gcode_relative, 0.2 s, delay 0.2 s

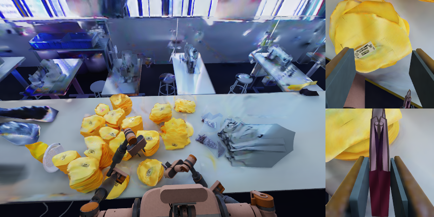R 336 18 204, 31 31 -90, 70 -71 0, 15. L 439 215 275, -4 -20 -98, 66 -74 12, 42. Camera -68 76 1349, 67 -3 -74, -4 -100 0

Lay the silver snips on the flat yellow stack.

T1 G91 G1 X0.0 Y0.0 Z0.0 A0.0 B0.0 C0.0 S0.0
T2 G91 G1 X-8.1 Y-19.8 Z-1.8 A-0.3 B1.2 C-0.1 S41.6
